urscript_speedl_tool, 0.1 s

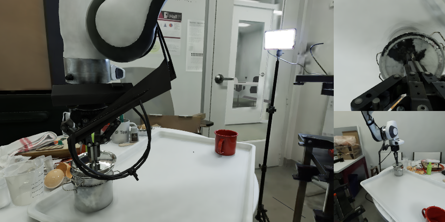R -166 191 436, -3 100 8, -93 0 -37, 3. Camera 323, 0 20 98, 100 -1 0

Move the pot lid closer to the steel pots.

speedl(in_tool([0.000, -0.001, 0.016, 0.00, 0.00, 0.00]), a=5)
rq_move(255)
